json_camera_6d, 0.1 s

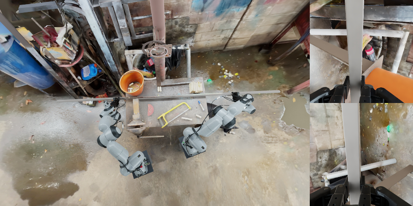R 920 -111 1908, -21 -57 79, 5 80 59, 22. L -441 -49 1967, 34 -57 74, -7 -81 -59, 23. Camera 1889, -6 -28 -96
{"right": {"position": [0.920, -0.111, 1.908], "rotation": [0.976, -0.166, 0.141, 0.052, 0.804, 0.592], "gripper": 0.022}, "left": {"position": [-0.441, -0.049, 1.967], "rotation": [-0.937, -0.147, 0.317, -0.073, -0.805, -0.588], "gripper": 0.023}}

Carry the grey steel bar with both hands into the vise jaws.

{"right": {"position": [0.918, -0.123, 1.892], "rotation": [0.980, -0.133, 0.148, 0.059, 0.906, 0.420], "gripper": 0.000}, "left": {"position": [-0.443, -0.057, 1.950], "rotation": [-0.944, -0.082, 0.319, -0.062, -0.907, -0.416], "gripper": 0.000}}
